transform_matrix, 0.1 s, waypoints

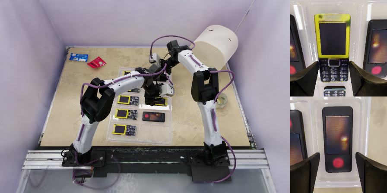R 496 -90 36, 5 61 -79, 100 -9 0, 66. L 316 -42 39, -6 -44 -90, -100 9 3, 55. Camera -111 11 859, 48 -1 -88, 0 -100 1
right matrix: 0.068 0.996 0.053 0.496 0.790 -0.086 0.607 -0.090 0.609 0.001 -0.793 0.036; gripper: 0.066
left matrix: -0.064 -0.996 -0.064 0.316 -0.894 0.085 -0.440 -0.042 0.444 0.029 -0.896 0.039; gripper: 0.055

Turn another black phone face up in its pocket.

right matrix: 0.051 0.997 0.061 0.498 0.786 -0.078 0.614 -0.089 0.617 0.016 -0.787 0.042; gripper: 0.065
left matrix: -0.063 -0.997 -0.053 0.317 -0.893 0.080 -0.443 -0.043 0.446 0.019 -0.895 0.027; gripper: 0.041
